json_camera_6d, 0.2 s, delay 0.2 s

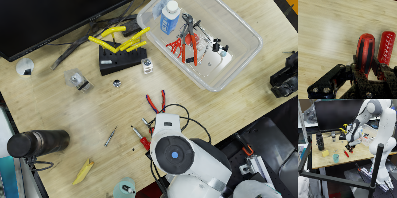R 46 153 676, 0 15 99, -76 65 -10, 30. Camera 746, 0 -16 -99
{"arm": {"position": [0.046, 0.153, 0.676], "rotation": [0.655, 0.747, -0.117, -0.756, 0.648, -0.095], "gripper": 0.030}}

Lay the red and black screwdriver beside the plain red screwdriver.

{"arm": {"position": [0.048, 0.153, 0.699], "rotation": [0.642, 0.757, -0.121, -0.766, 0.634, -0.100], "gripper": 0.000}}
